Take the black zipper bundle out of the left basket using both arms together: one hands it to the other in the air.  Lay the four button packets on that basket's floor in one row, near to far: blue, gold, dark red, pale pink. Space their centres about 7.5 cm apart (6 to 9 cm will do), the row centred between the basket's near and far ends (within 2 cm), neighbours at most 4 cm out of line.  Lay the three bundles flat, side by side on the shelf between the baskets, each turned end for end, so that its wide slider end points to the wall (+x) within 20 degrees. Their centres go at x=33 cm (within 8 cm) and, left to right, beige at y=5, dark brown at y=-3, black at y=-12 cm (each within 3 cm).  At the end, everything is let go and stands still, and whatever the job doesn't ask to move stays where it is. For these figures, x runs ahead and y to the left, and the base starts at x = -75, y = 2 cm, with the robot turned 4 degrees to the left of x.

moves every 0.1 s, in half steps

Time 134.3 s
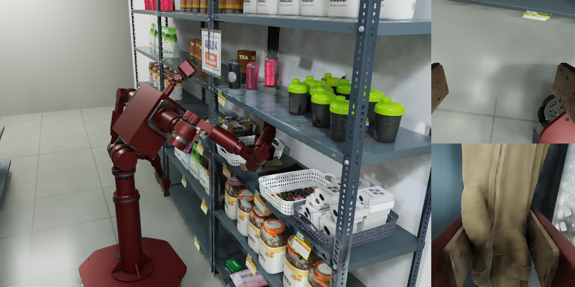C520 R559699718489597523465475590032e542667645 L414810849520597511549500413074e340709815 E470556

R500480502525500510490
R506466482527500512490
R513454465531500515490
R516450457531502515490
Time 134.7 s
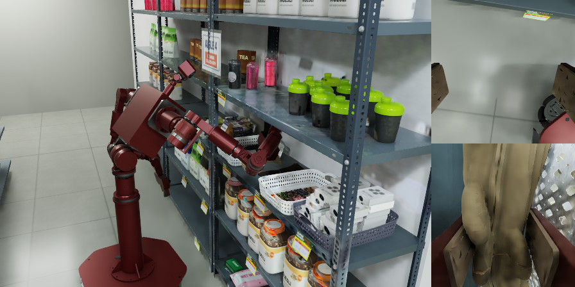C520 R560691713480588543468453582032e540668636 L414810849520597511549500413074e340709815 E470556

R516450455531502515490
R516448457531500513490
R516446457531500513490
R513444461531500515490
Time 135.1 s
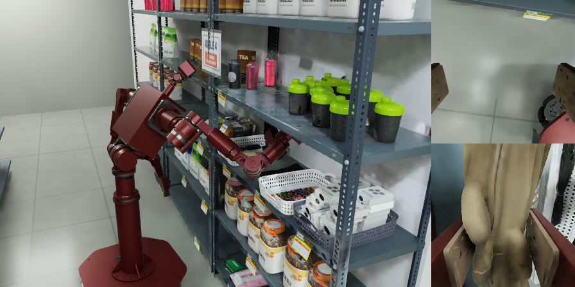C520 R564679704472573563475431568032e537667625 L414810849520597511549500413074e340709815 E470556

R513442467531502515490
R510440481531502515490
R505440490531500515490
R503442492529500513490
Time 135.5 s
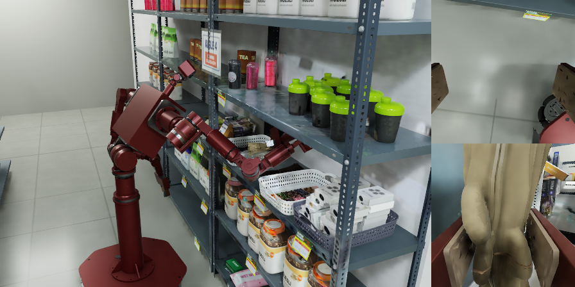C520 R566666700465553578484415550032e536668623 L414810849520597511549500413074e340709815 E470556

R503444492527500510490
R502470496515500507490
R500494498
hold
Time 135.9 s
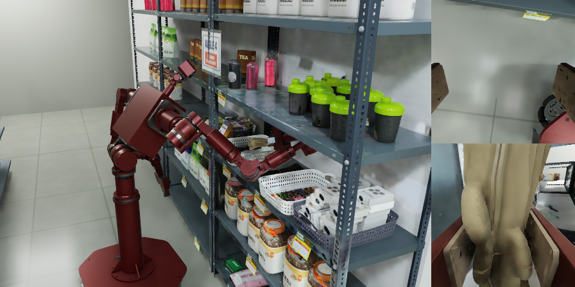C520 R566661699463543582488410542032e536668623 L414810849520597511549500413074e340709815 E470556

hold
hold
R500498500483518537490
R500500500466538573490
R500500500465544579490
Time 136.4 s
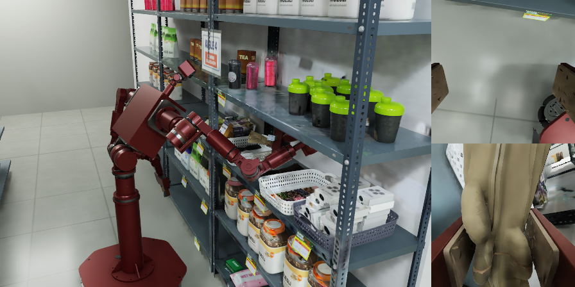C520 R566661699463543582530422555032e536667622 L414810849520597511549500413074e340709815 E470556

R500500500465544581490
R500500500465542581490
R500500500463542581490
R500500498463542579490
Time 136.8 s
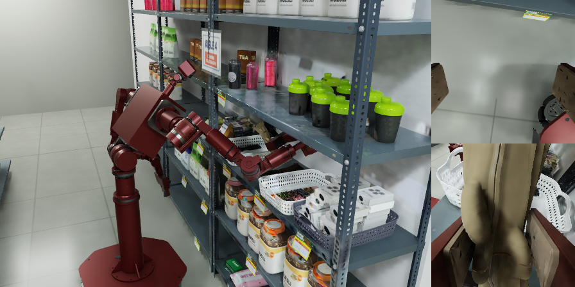C520 R566661699463543582584477550032e536665619 L414810849520597511549500413074e340709815 E470556

R500498498465542579490
R500498500465542581490
R500500500465542581490
R500500500463544579490
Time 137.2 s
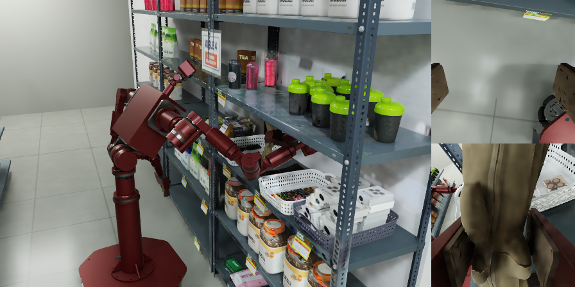C520 R566661699463543582587546515032e535662615 L414810849520597511549500413074e340709815 E470556

R500500498463544579490
R500500498465542581490
R500500500465542581490
R500498500465542579490
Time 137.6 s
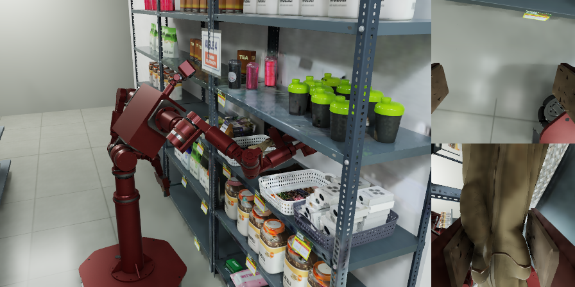C520 R566661699463543582539588472032e535659612 L414810849520597511549500413074e340709815 E470556

R500498498465542581490
R500512500474524540490
R500524502484504499490
R500528502484500495490
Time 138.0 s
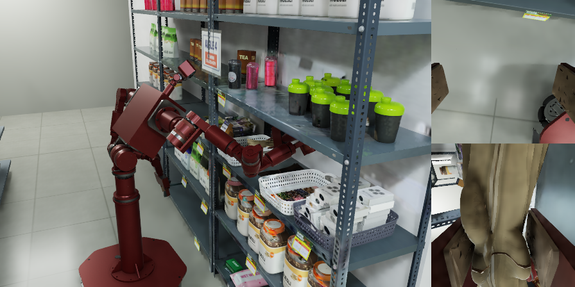C520 R566664699465549580512587452032e535656611 L414810849520597511549500413074e340709815 E470556

R500528504487500493490
R500514502492500495490
R500516500492500497490
R500524502486500495490
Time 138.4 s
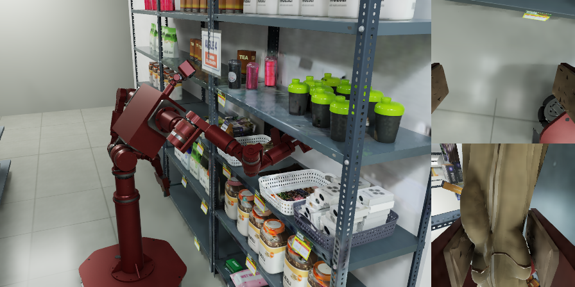C520 R566669700467556575515582445032e535656611 L414810849520597511549500413074e340709815 E470556

R502528504485500493490
R500526504487500493490
R500522502490500495490
R499522506488500495490
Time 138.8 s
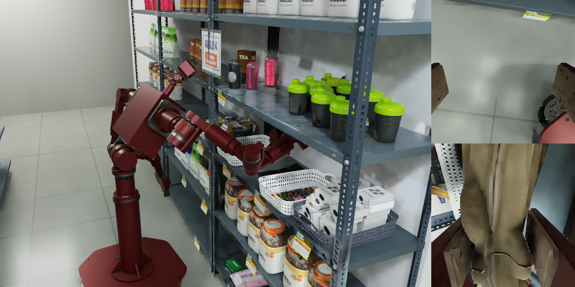C520 R566674701469565569518576437032e536655612 L414810849520597511549500413074e340709815 E470556

R497524510486500495490
R497524512487500493490
R497524512487500493490
R497522510488500495490
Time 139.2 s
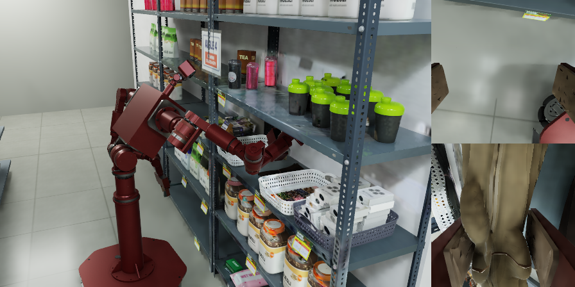C520 R565680703472573562522568430032e537655615 L414810849520597511549500413074e340709815 E470556

R497522512488500495490
R497522514488500495490
R497522514486500495490
R495522516487500493490
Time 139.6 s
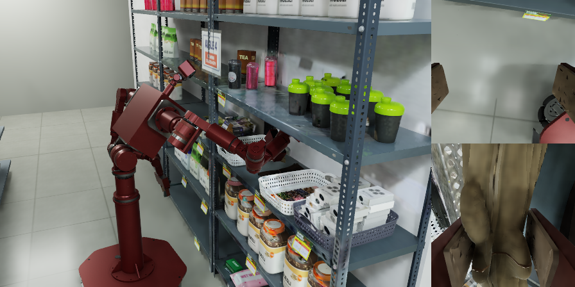C520 R564685706476580555524560424032e539656618 L415810849520597511549500413074e340709815 E470556

R495522516489500493490
R497512508492500497490
R497512508490500497490
R497520514487500493490
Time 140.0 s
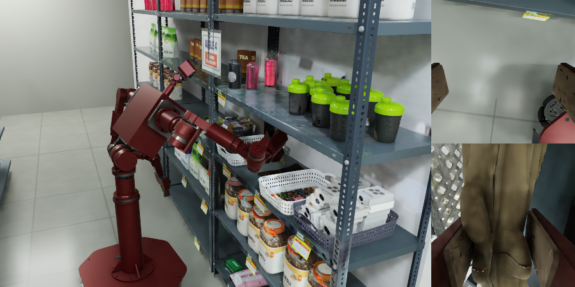C520 R564689708479585548526552419032e540656622 L415810849520597511549500413074e340709815 E470556

R497522516485498493490
R497522514485498493490
R497510510490500495490
R497512510490500495490
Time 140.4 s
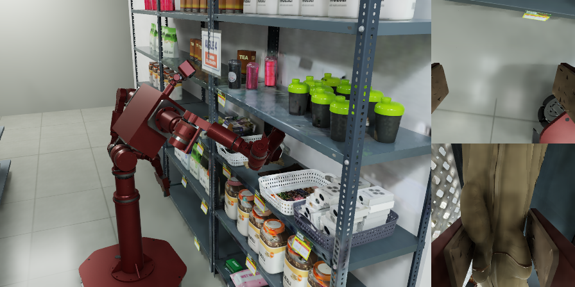C520 R563693711483590539529543414032e542656628 L415810849520597511549500413074e340709815 E470556

R497520512485500493490
R495522516481500492490
R497516514485500493490
R497514508481500490490
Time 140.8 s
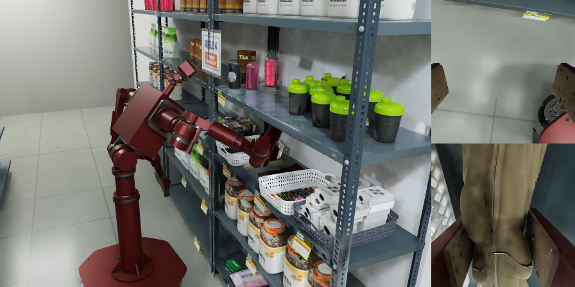C520 R562697714488596527531529409032e544656636 L415810849520597511549500413074e340709815 E470556

R498518504471500487490
R500516504469498485490
R502512502471498486490
R502504500485500493519
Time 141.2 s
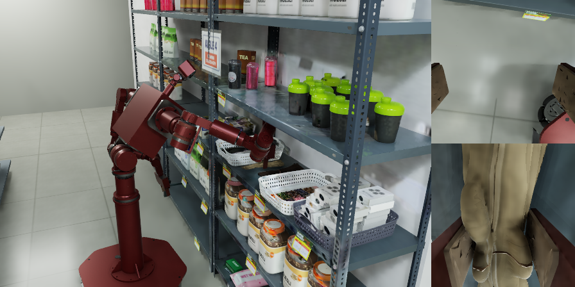C520 R562700714498600506534507406036e546654645 L414810849520597511549500413074e340709815 E470556

R500500502498500500519
R500500500500500500510
hold
hold
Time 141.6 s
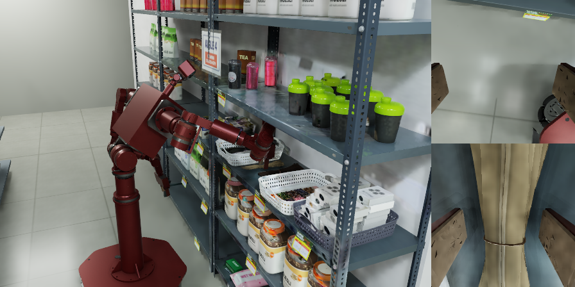C520 R562700714498600506534506406052e546654646 L414810849520597511549500413074e340709815 E470556

hold
R500494502512500505500
R500486502525500510500
R500480498529500513500
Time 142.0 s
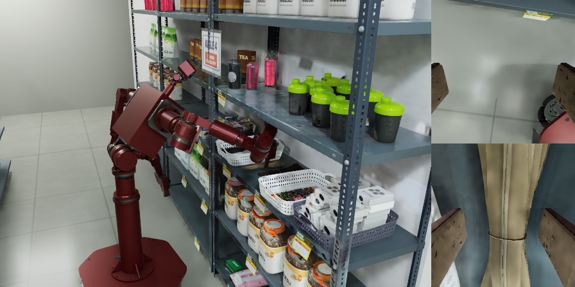C520 R562698715493598517533519407051e545655641 L414810849520597511549500413074e340709815 E470556

R498478496531500511500
R499472494534502507500
R501466490534502505500
R501464490534502505500
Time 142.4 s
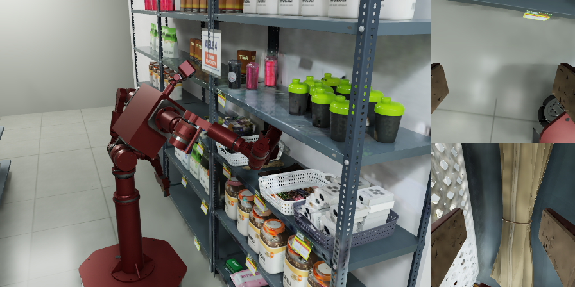C520 R562691714487590542531544416051e541657627 L414810849520597511549500413074e340709815 E470556

R501464490534502505500
R499458484534504499500
R498454476532504497500
R496452472533504495500
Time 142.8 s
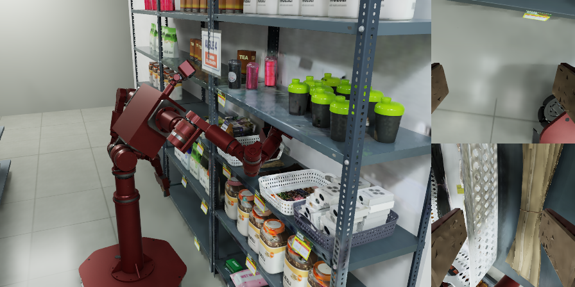C520 R562681710489575565530565430051e534655610 L414809849520597511549500413074e340709815 E470556

R496452474535506495500
R496454472531506493509
R494456471529508491509
R494460473529508489500
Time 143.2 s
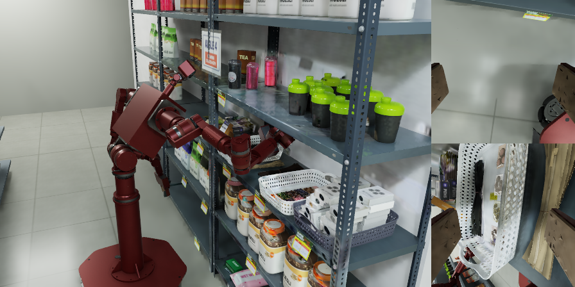C520 R561669705497556583533579448060e522642591 L414809849520597511549500413074e340709815 E470556

R496468472525508490500
R502488480510508499500
R503494494
hold
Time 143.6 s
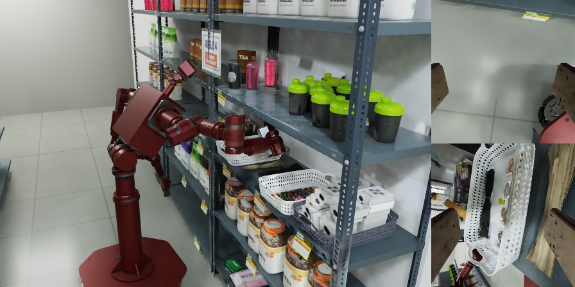C520 R561667702502550587533582453060e515623583 L415809849520597511549500413074e340709814 E470556

hold
B497497498
B493493495
B490490493
B487487492
B487486490
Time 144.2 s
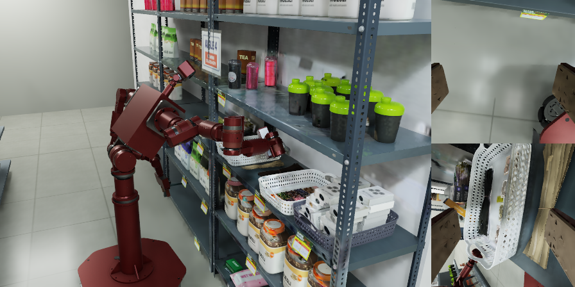C520 R560667697503550587533582452060e513623580 L415809846520597511548500412074e340709812 E470556

B487486490
B487486490
B487486490
B487486490
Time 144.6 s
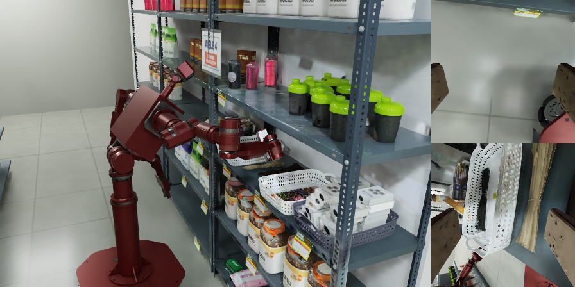C520 R558667689504550587532582452060e509623572 L417809840520597510546500411074e341709808 E470556

B487486490
B486486490
B486486490
B486486490
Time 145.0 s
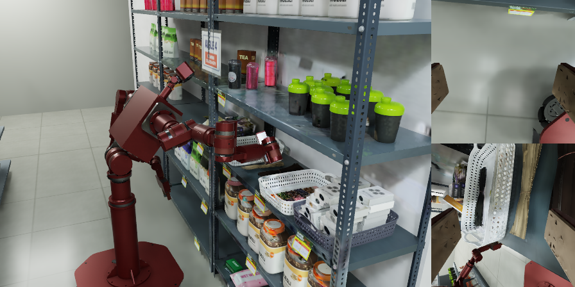C520 R556667680506550587531582451060e505623565 L418809835520597510545500411074e342709804 E470556

B487486491
B487486491
B487486490
B487486490
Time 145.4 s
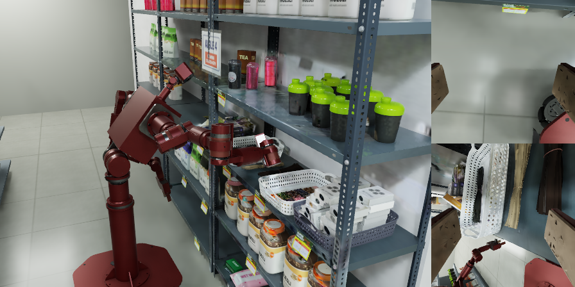C520 R554667672508550586530582450060e501623558 L419809829520597510543500410074e342709800 E470556

B487486490
B487486490
B487486490
B487486490
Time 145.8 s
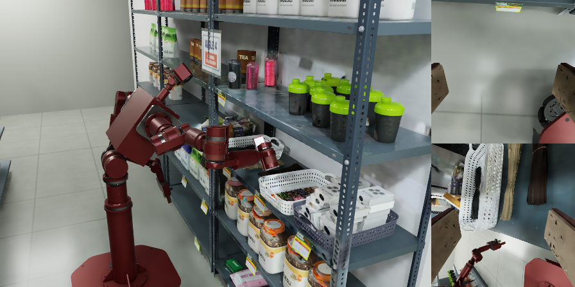C520 R552667664509550586529582450060e497623551 L420809824521597509541500409074e343709796 E470556

B487486491
B487486491
B487486490
B487486490
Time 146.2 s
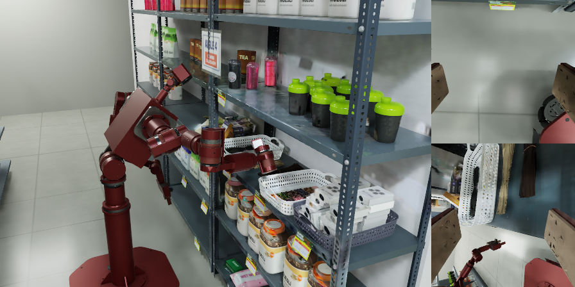C520 R550667656511550586528582449060e493623544 L421809818521597509540500408074e343709792 E470556

B487486490
B486486490
B486486490
B487486491
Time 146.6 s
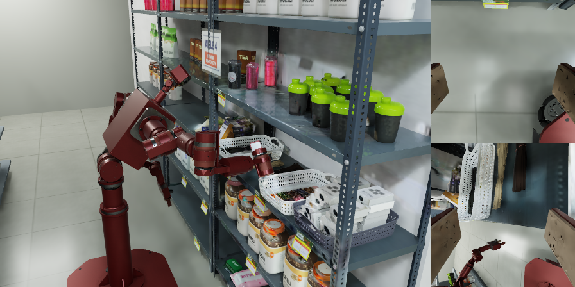C520 R548667648513550586527582449060e488623537 L422809812521597508538500407074e343709787 E470556

B487486490
B487486490
B487486490
B487486490
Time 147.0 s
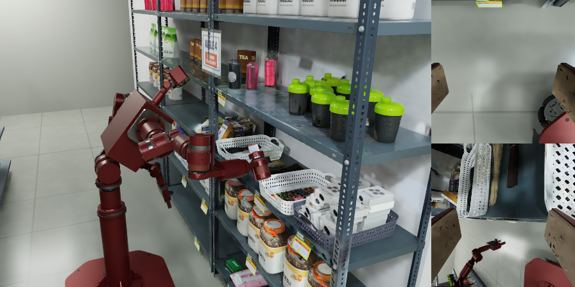C520 R546667640514550586526582448060e483623530 L422809807521597508536500407074e344709783 E470556

B487486490
B487486491
B487486491
B487486490
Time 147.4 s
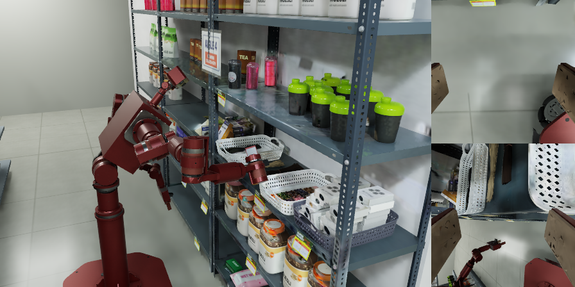C520 R543667632516550585525582448060e479623523 L423809801521597508534500406074e344709779 E470556

B487486490
B487486490
B487486490
B487486490
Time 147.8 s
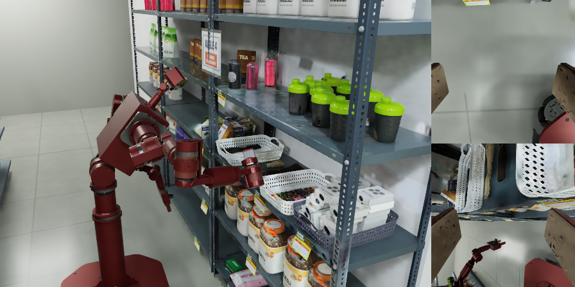C520 R540667624517550585524582447060e474623516 L423809795521597507532500405074e344709775 E470556

B487486490
B487486490
B487486491
B487486491
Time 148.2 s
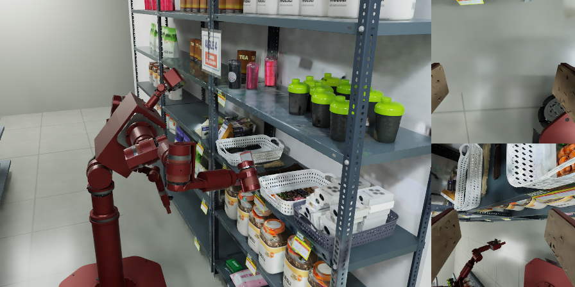C520 R537667616519550585523582447060e469623510 L424809790522597507531500405074e344709771 E470556

B487486490
B487486490
B487486490
B487486490
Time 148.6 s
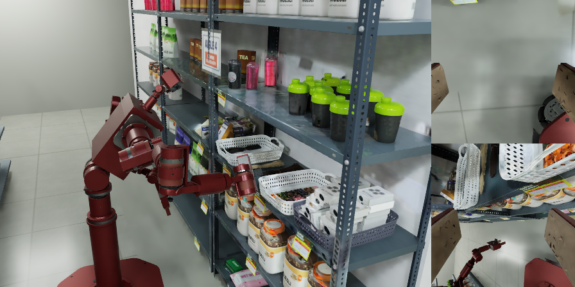C520 R534667609521550584522582446060e464623503 L424809784522597506529500404074e344709767 E470556

B487486490
B487486491
B490490493
B494493496
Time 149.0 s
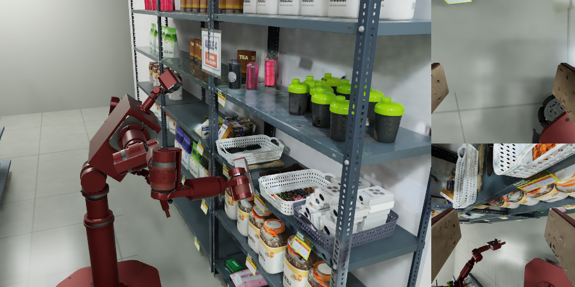C520 R531667601522550584521582446060e459623498 L424809779522597506527500404074e344709763 E470556

hold
hold
hold
hold
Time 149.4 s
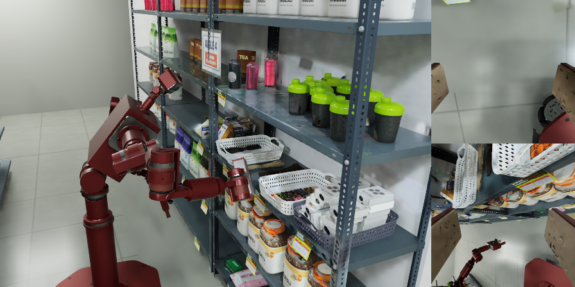C520 R531667600522550584521582446060e458623497 L424809778522597506527500404074e344709763 E473555

E600475
E600475
E553491
E511499
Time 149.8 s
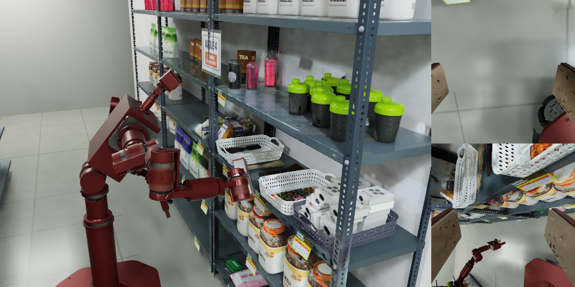C520 R531667600522550584521582446060e458623497 L424809778522597506527500404074e344709763 E490551

hold
hold
L511496495498498500500e506502499
L540484485495494495500e520508500
L578466471489488493500e540514501
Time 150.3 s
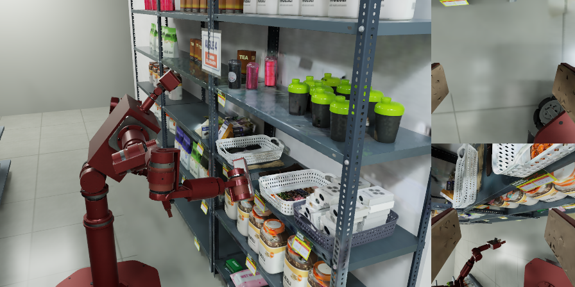C520 R531667600522550584521582446060e458623497 L430807777523597504530497405074e348710763 E490551

L610448455483486490500e562520502
L639424439479484487500e580522502
L657398425473482487500e598522502
L669370410469484486500e615516502
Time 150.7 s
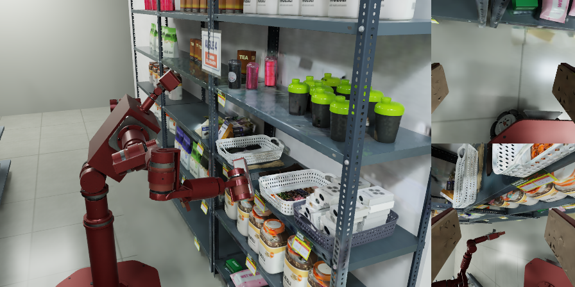C520 R531667601522550584521582446060e458623497 L460789762532594490542477412074e366714763 E490551

L666344398468490486500e629508502
L651318388468496486500e637498503
L630296383469502488500e645484504
L599284384475508491500e651470503
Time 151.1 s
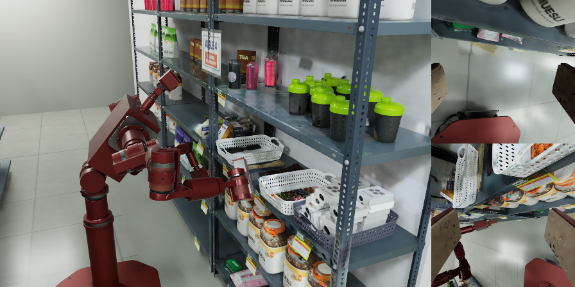C520 R531667601522550584521582446060e458623497 L490748737540586469541453422074e395712764 E490551

L565282387481514494500e651454501
L531288397489520495500e647438500
L501300411499522494500e637426497
L474322432509522493500e626416496
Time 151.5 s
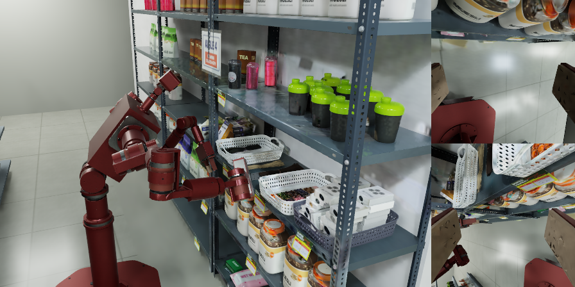C520 R531667601522550584521582446060e458623497 L494704716537583458529447420074e426699763 E490551

L460346453517520490500e612408494
L453370474526518489500e598402492
L451392492530514488500e584402488
L455410506530510486500e568406488
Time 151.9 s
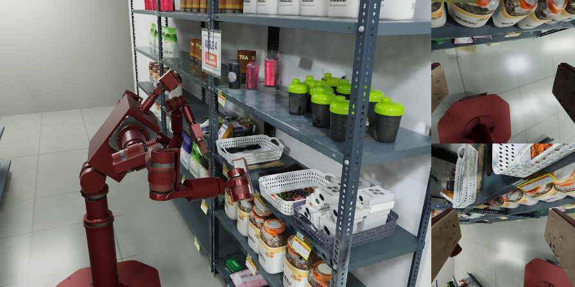C520 R531667601522550584521582446060e458623497 L484677711539587470516462409074e446679762 E490551

L464424518530508484500e554414489
L471438523528504483500e542424489
L479452522524502485500e532436490
L486466516518500488500e521454493
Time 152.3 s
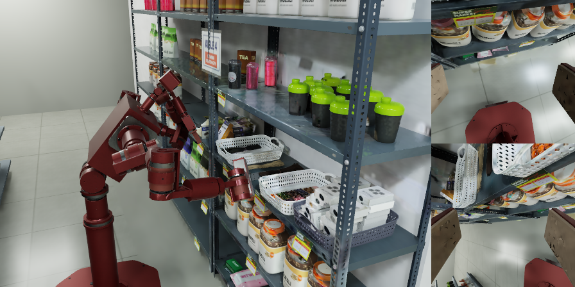C520 R531667601522550584521582446060e458623497 L478665716548586486510478403074e454664760 E490551

L493478509511500493500e511472495
L498492504e504490497
hold
hold
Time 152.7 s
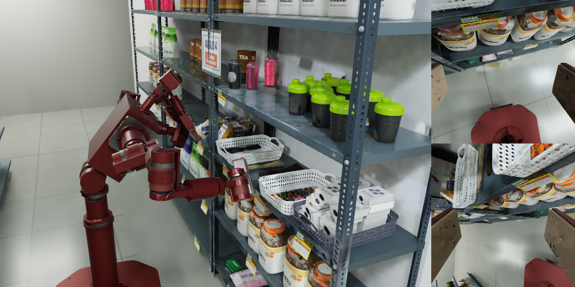C520 R531667601522550584521582446060e458623497 L477663716550586489510482402074e456661759 E490551

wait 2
L508502501500498500500e501498504
L530510504506492501500e502494512
L557520513512482502500e505486523
L581528526516474500500e506480533
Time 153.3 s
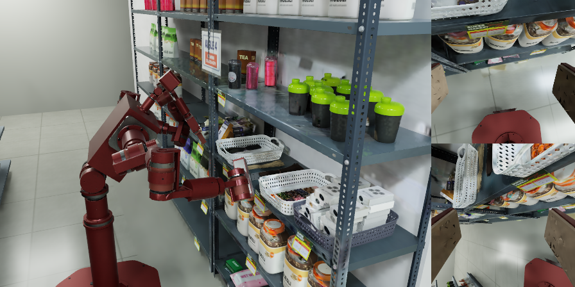C520 R531667601522550584521582446060e459623497 L486667718550587499519488403074e456659763 E490551

L605534548523468497500e505474541
L622538574527464493500e504472545
L628534601530464490500e502474547
L626528623532466486500e500474544
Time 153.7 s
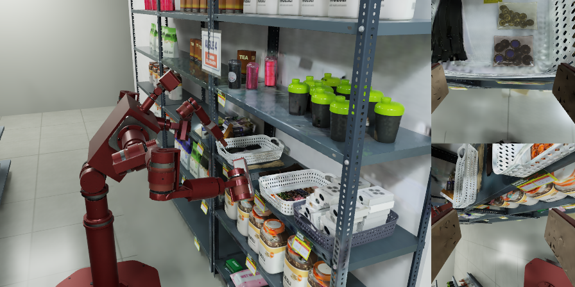C520 R531667601522550584521582446060e458623497 L512675736551580530543506410074e457654771 E490551

L612518633532468484500e499476540
L590506630530474486500e498480534
L565500607523480491500e499484526
L536498565515488494500e500490514
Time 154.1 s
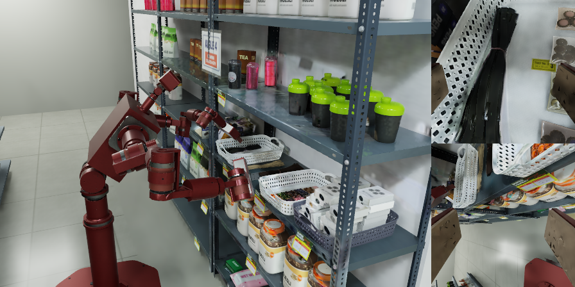C520 R531667601522550584521582446060e458623497 L530677760550568554560518422074e457650778 E490551

L513498526506496497500e499496506
L501498504
hold
hold
hold
